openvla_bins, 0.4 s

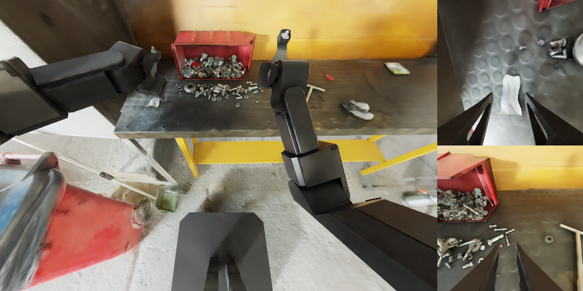R 171 -237 480, 3 -41 91, 100 4 -1, 26. L -234 -188 510, -12 17 98, 96 28 7, 55. Base. Camera 370, 0 -50 -87

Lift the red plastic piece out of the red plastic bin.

128 128 128 128 128 128 66 127 127 126 126 127 128 143 128 128 128
